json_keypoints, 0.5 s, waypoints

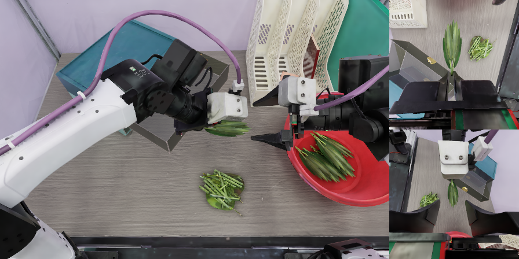R 269 -118 270, 20 92 -33, 94 -9 32, 71. L 296 0 206, 19 -55 -81, -98 -2 -22, 7. Camera -7 4 707, 50 2 -86, 1 -100 -2
{"right": {"points": [246.0, -229.0, 309.2, 226.5, -114.2, 255.3, 312.4, -122.1, 284.2]}, "left": {"points": [272.8, 66.9, 303.5, 282.4, 0.2, 203.3, 309.0, 0.7, 209.2]}}

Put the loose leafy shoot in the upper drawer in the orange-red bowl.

{"right": {"points": [245.0, -224.6, 304.4, 225.0, -110.0, 249.7, 311.7, -117.7, 279.3]}, "left": {"points": [262.4, 64.3, 324.7, 277.4, -10.1, 231.2, 297.7, -11.8, 238.3]}}
